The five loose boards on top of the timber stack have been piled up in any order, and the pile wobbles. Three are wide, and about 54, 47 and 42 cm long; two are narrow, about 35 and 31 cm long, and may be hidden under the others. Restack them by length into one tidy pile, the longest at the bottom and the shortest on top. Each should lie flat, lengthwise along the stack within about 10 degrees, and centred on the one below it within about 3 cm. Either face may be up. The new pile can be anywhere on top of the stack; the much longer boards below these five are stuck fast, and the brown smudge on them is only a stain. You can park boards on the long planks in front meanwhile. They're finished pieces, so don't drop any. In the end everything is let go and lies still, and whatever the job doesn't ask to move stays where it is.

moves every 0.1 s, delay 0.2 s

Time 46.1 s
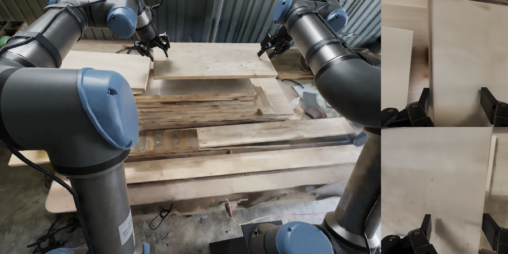C555 R598624440465593508592533521062 L477624424531593519594466511062

R505508502500500501500 L519509501
R504511502 L517510501
R503512502 L517512501
R504513501 L517512501
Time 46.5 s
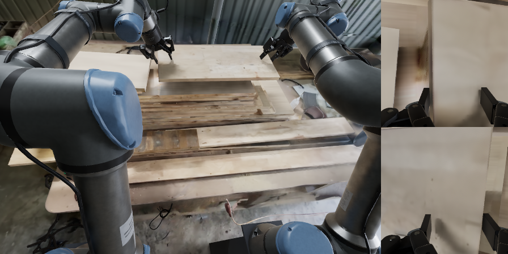C555 R602627440465593508592533520062 L481628425531593519594467511062

R503513501 L517512501
R503512501 L516511501
R503512502 L516511501
R503511502 L517511501
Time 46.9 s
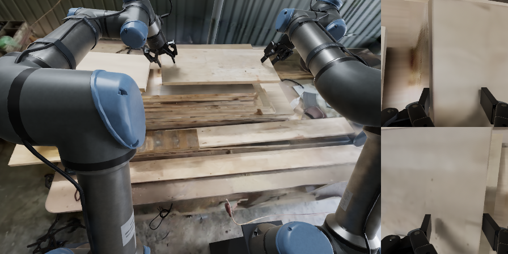C555 R605633441465593508592533520062 L485633426531593519594467511062

R503512501 L517512501
R503512501 L517512501
R503513501 L517511501
R503512502500500501500 L517510501
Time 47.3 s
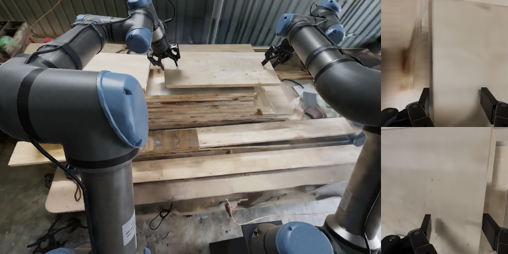C555 R608636441465593508592533520062 L488637426531593519594467511062

R500512501 L513510500
R497511501 L510511499
R495509500 L507509499
R495507500 L506507499
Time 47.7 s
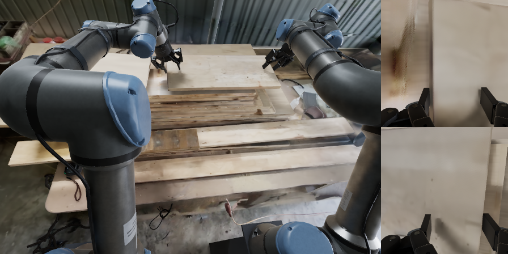C555 R611642442465593508592533520062 L490642427531593519594467511062

R496504500 L505504499
R496503500 L505502499
R500502500 L501501500
R504502500 L498502500
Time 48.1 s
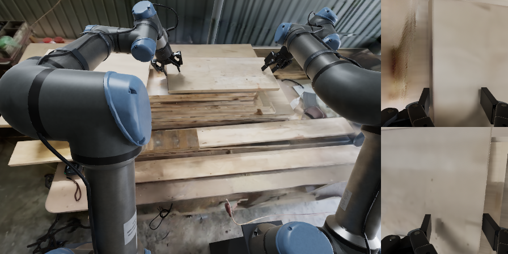C555 R611644442465593508592533520062 L490645427531593519594467511062

R506499500 L495498499
R508494501 L492494499
R507488501 L493487499
R505485501 L495484499
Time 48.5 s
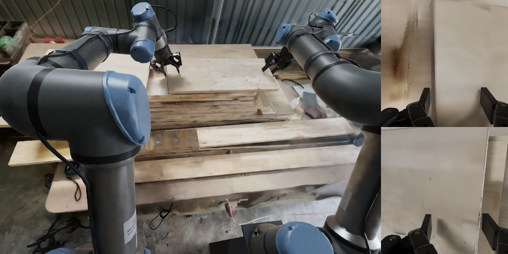C555 R613644442464593508592534520061 L489645427532593519593466510062

R504483500 L497481500
R504483500 L497480500
R503486501 L498485500
R502485501 L498485500
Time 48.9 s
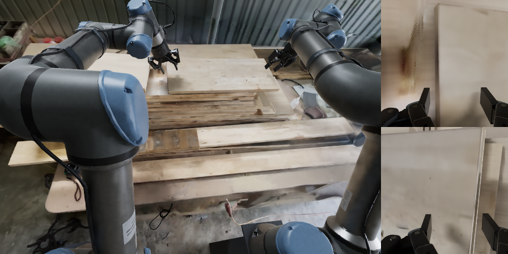C555 R614640442464593507592534520061 L487640426532593519593466510062

R501484501 L499484500
R502481500 L498480500
R502480500 L498480499
R503480500 L498480499
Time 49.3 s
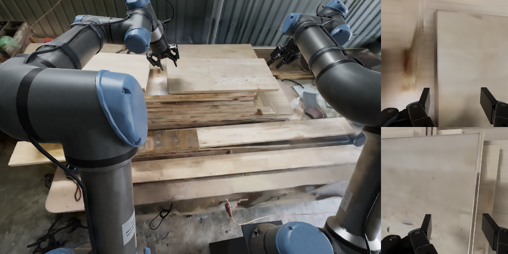C555 R615635442464593507592534520061 L486635426532593519593466510062

R502480500 L499479500
R502480500 L499479500
R501484500 L499482500
R501489501 L499489500
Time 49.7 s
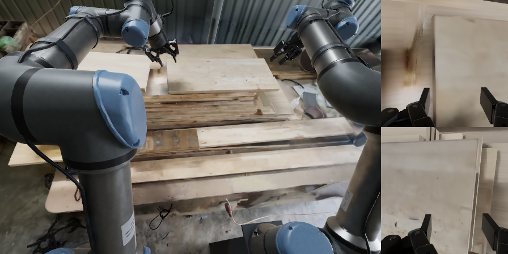C555 R616629442464593508592534520061 L486630426532593519593466510062

R501495500 L500494500
L500497500
L501497500
L501497500
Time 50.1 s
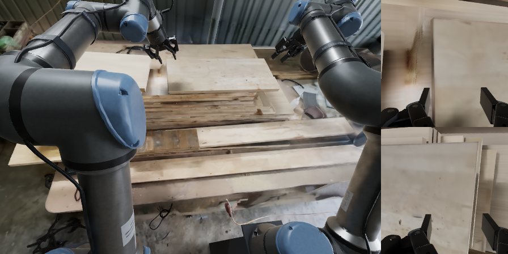C555 R616626442464593508592534520061 L485627426532593519593466510062

L501497500
L500497500
L500498500
hold
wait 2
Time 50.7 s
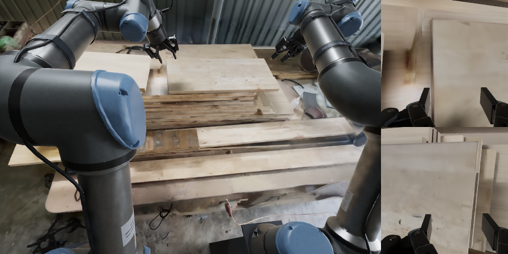C555 R616626442464593508592534520061 L485627426532593519593466510062

L493499502500501501500
L472496507
L441492514500502502500
L408491519500502502500
L383487518500503502500
L362484512499503501500
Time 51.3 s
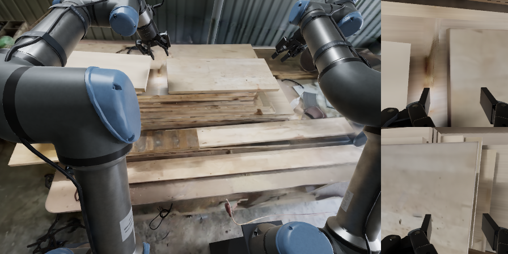C555 R616626442464593508592534520061 L468623430531593519594468508062

L348482501499504501500
L343481488499504500500
L399489488
L401488480500502499500
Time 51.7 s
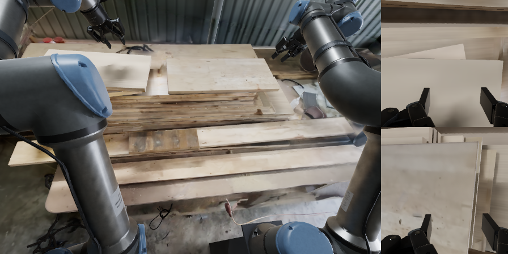C555 R616626442464593508592534520061 L415616431530594517595469504062

L395487470501503499500
L361481454502504499500
L380484450502503498500
L403487452501502498500
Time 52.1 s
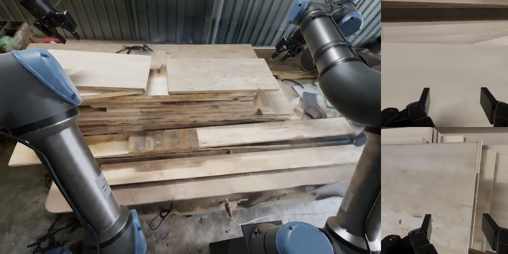C555 R616626442464593508592534520061 L375610420532593517595468500062

L428490460501502498500
L456495474
L480500488
L496502498
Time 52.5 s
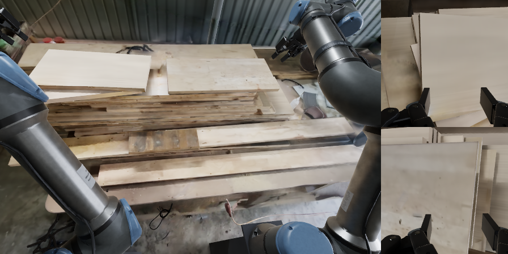C555 R616626442464593508592534520061 L346605405534592518594466496062

L500503501
L500503501
L500503500
L500503500
L500502500
hold
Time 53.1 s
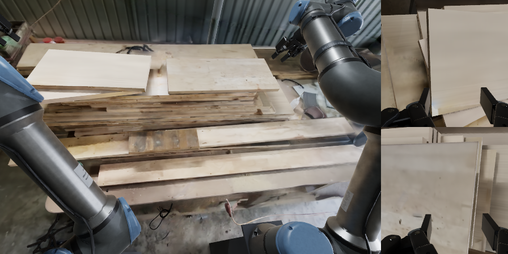C555 R616626442464593508592534520061 L345605404534592518594466497062

hold
R493499502
R473497505500501499500
R442494510
R411491512499501497500
R386489510499501497500
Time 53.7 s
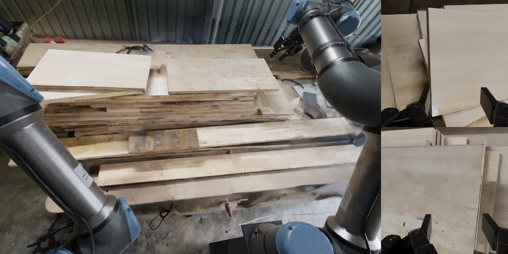C555 R608625444465593508592533519061 L345606404534592518594466497062

R365486504500502496500
R350484495501503497500
R400489493
R397489485501503499500
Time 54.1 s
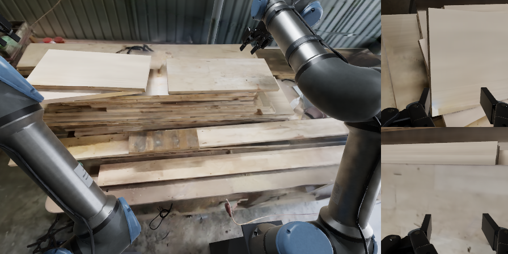C555 R562620445469595509594529517061 L345606404534592518594466497062

R383486475501503500500
R394488477
R399487469501502501500
R394486460502503501500
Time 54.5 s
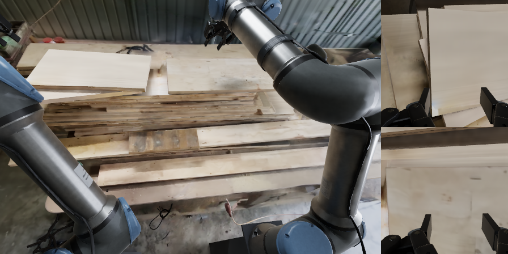C555 R521615437469595511595529514061 L345606404534592518594466497062

R405488463
R416489461501502502500
R420489457501502503500
R402486443501502503500
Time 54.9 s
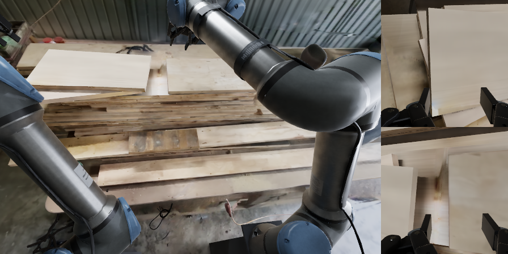C555 R493610426469594514595530512061 L345606404534592518594466497062

R428489454501502503500
R456494471
R481498487
R495500497
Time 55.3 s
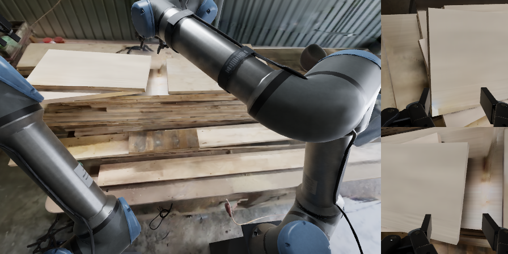C555 R463606409465592516594534510061 L345606404534592518594466497062

hold
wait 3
R499506501 L501506502
R498512503 L502511504
R497517504 L503516505
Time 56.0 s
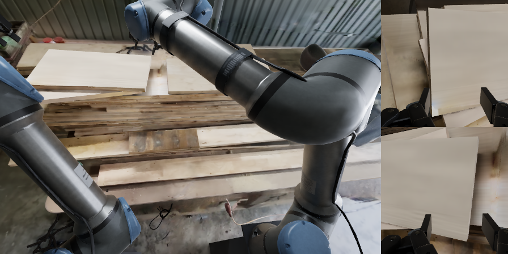C555 R462606408465592516594534510061 L345606404534592517594466497062

R497518505 L503514505
R497517505 L503514505
R497516505 L503512505
R498517505 L503512505
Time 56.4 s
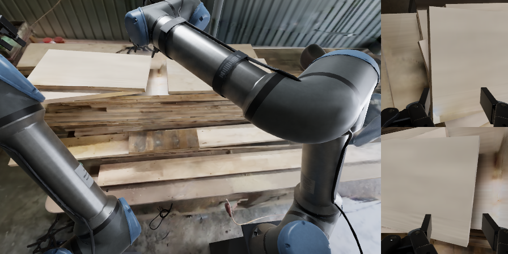C555 R461611409465592516594534510061 L346612406534592517594466497062

R498517505 L503512505
R498518505 L503513505
R498517505 L503514505
R498517505 L503514505
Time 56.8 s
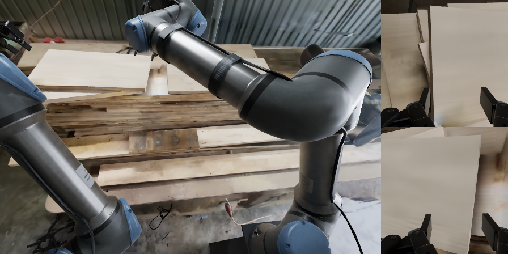C555 R460616411465592516594534510061 L347618408534592517594466497062

R498516505 L503513505
R497517505 L503513505
R498517505 L503513505
R498518505 L503515505
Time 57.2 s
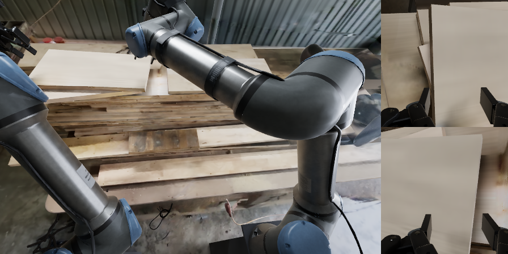C555 R459621413465592516594534510061 L348623410534592517594466497062

R498517505 L503516505
R497518505 L503516505
R498517505 L503515505
R499516503 L502515503
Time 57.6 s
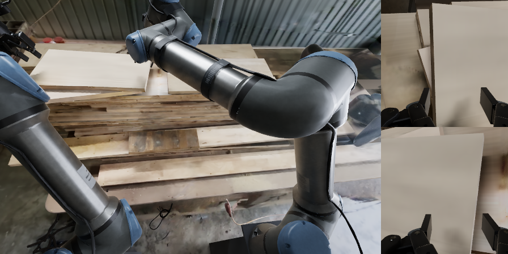C555 R458627414465592516594534510061 L349628411534592517594466497062

R500516501 L501514502
R500514500 L501512501
R499512500 L502509501
R498510500 L502509500
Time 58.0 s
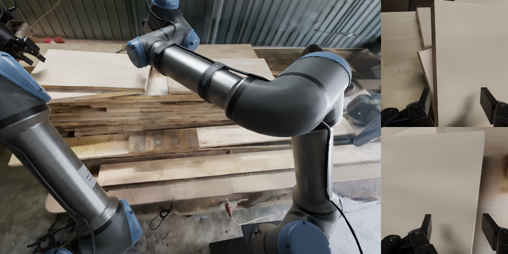C555 R458632415465592516594534510061 L349633412534592517594466497062

R498510500 L502508500
R497511500 L502506500
R497510500 L503505500
R495508500 L505502500
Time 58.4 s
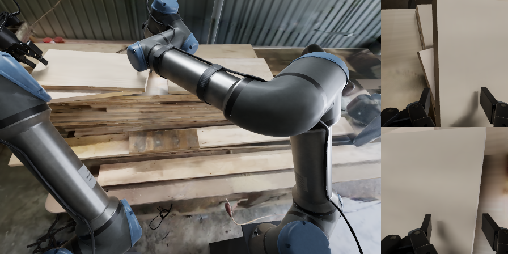C555 R457634415465592516594534510061 L350637412534592517594466497062

R494505499 L507500501
R493502499 L507498501
R494500498 L507498501
R495500499 L505498501
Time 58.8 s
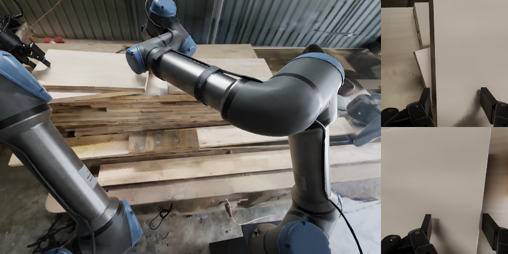C555 R455636415465592516594534510061 L352638412534592517594466497062

R495500498 L506498501
R494500498 L506497502
R494499497 L506497501
R494497497 L506495502
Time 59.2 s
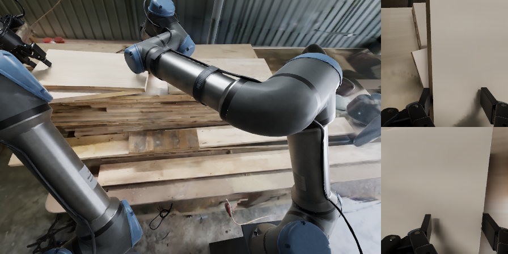C555 R455636415466593516594533510062 L352638412534593517594466497062

R494495497 L507493501
R494489497 L506488502
R494484497 L506484501
R493481498 L506481502
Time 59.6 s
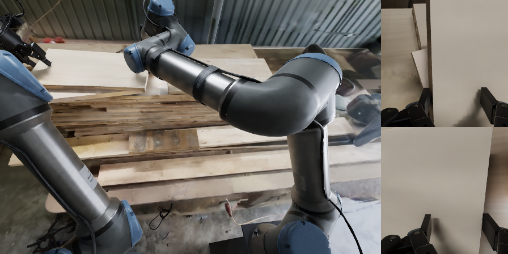C555 R455635415466593516594533509062 L352637412533593517594467497062

R494487498 L506488502
R494492498 L506493502
R494496497 L507498501
R494497497 L507499501
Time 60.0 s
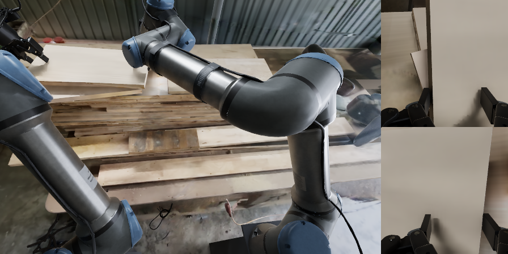C555 R455631415466593516594533509062 L352632412533593518594467497062

R494497497 L507499501
R494496497 L506497502
R494496497 L506497502
R494496497 L506497502
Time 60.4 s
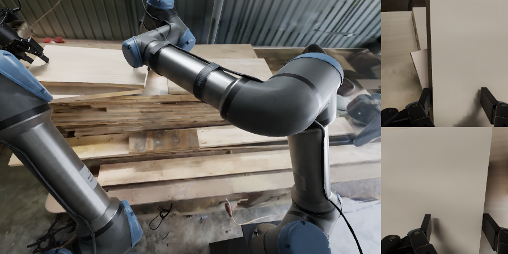C555 R455631415466593516594533509062 L352633412533593517594467497062

R494497497 L506499501
R494497497 L506499501
R494497497 L506499501
R494497497 L506498502
R494497497 L506498502
R500496498 L512497502
R506496499 L518496502
R505496499 L518496502
R506496500 L518495503
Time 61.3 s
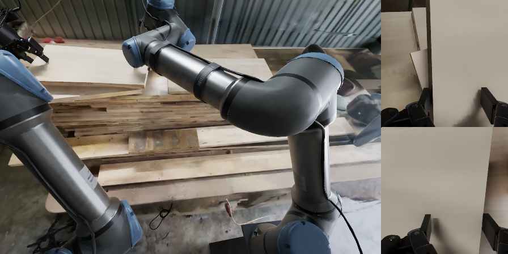C555 R456631415466593516594533509062 L353632412533593517594467497062

R507496499 L519496503
R511495500 L524495503
R511495500 L524494503
R511495501 L523494503
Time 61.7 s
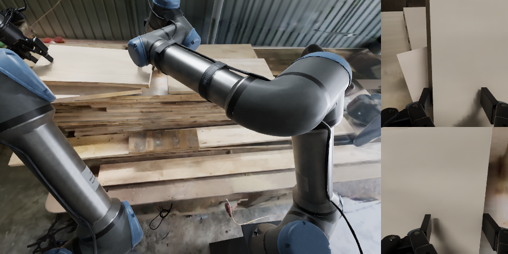C555 R461631416466593516594533509062 L358632413533593517594467497062

R508495500 L520495503
R507495500 L520495503
R508495500 L521495503
R511495500 L524495503501500499500
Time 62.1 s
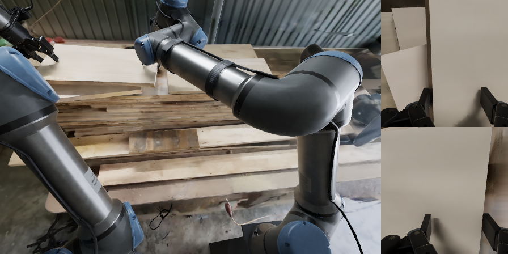C555 R465630417466593516594533509062 L362631413533593517594467497062

R511495501 L524495503
R511495500 L524495503
R508496500 L520495503
R508496500 L520496503
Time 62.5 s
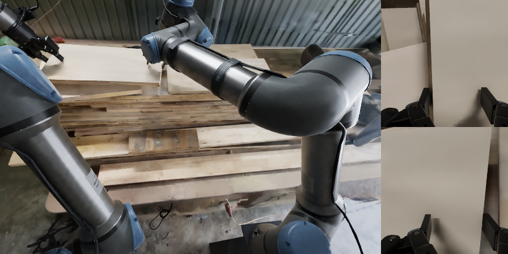C555 R472629418466593516594533509062 L369630414533593518594467498062

R508497500500498501500 L521497503501500499500
R511497501 L524497503
R511498500 L524497503
R512498500 L524496503
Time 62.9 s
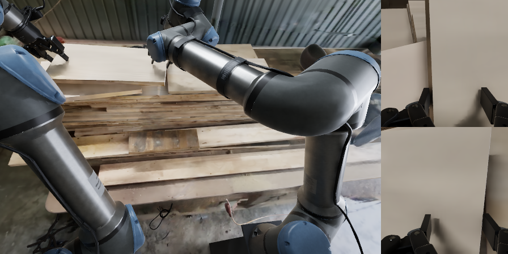C555 R476629419466593515594532510062 L374630414533593518594467498062

R512498500 L524496503500500499500
R512497501 L524496503
R510497501 L522497503
R509497500 L522498502
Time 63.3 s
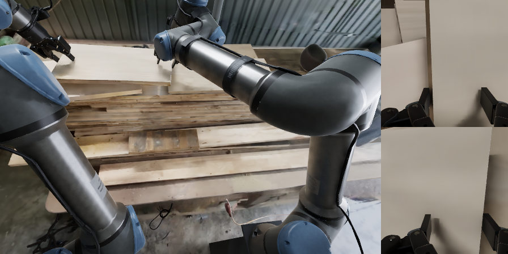C555 R483629420467593515594532510062 L380630415533593518594467498062

R509497500 L522497502
R511497500 L524497502
R511497501500498502500 L524497502501500499500
R511498501 L524497502
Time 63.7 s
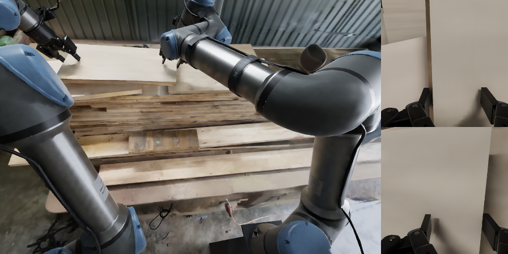C555 R488629420467593515594532510062 L385630416533593518594467499062

R511498501 L524497502
R511498501 L524496503
R510497501 L523497502
R509497501 L522497502500500499500
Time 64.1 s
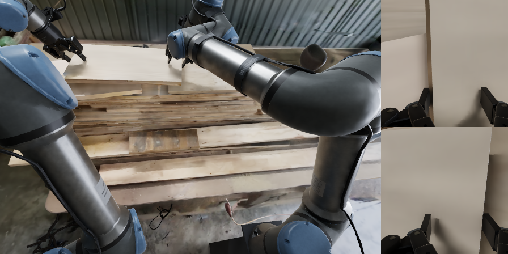C555 R493629421466593515594533511062 L390630416533593518594467499062

R510497500 L523497502
R511498500 L524497503
R511498500 L524497502
R511498500 L524497502
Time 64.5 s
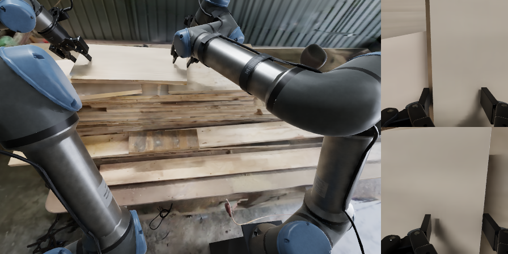C555 R499629422466593515594533511062 L397630417533593518594467500062

R511497501500498501500 L524497502501500499500
R511497501 L524497502
R509498500 L522497502
R509498500 L522496502
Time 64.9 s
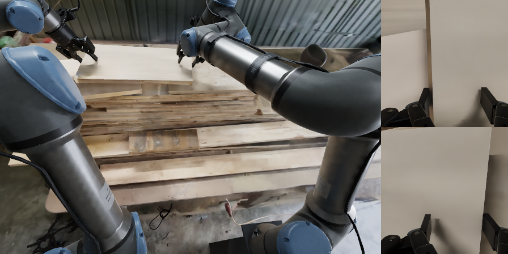C555 R505629423466593514594533512062 L403630417533593518594467500062

R510498500 L523497502
R512497501 L525497502
R512498501 L525497502501500499500
R511498501 L524497502
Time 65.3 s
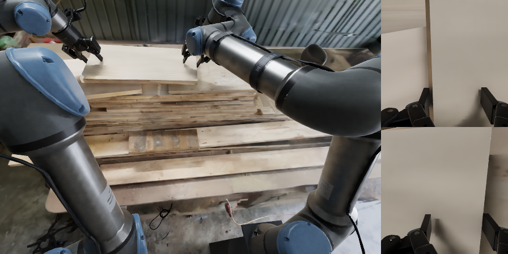C555 R511629424466593514594533512062 L408630418533593518594467500062

R511498501 L524496502
R511498500 L524496502
R510498500 L522497501
R509498500500498501500 L522497501500500499500
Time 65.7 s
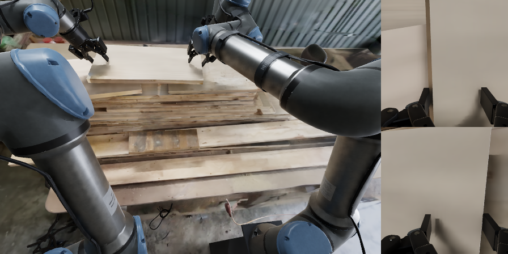C555 R517629425466593515594533512062 L414630418533593519594467500062

R510498501 L522497501
R511498501 L524497502
R511497501 L524496502
R511498501 L524497502
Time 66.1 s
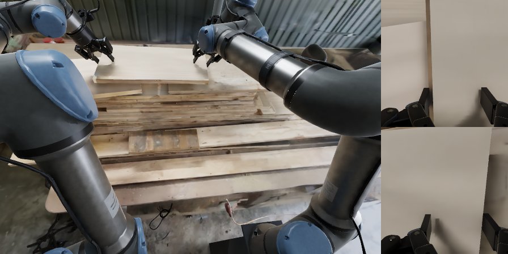C555 R522629426466593514594532513062 L420630419533593519594467501062

R511498500 L524497501
R511498501 L524497501
R509498500 L522497501501500500500
R509498501 L522497502
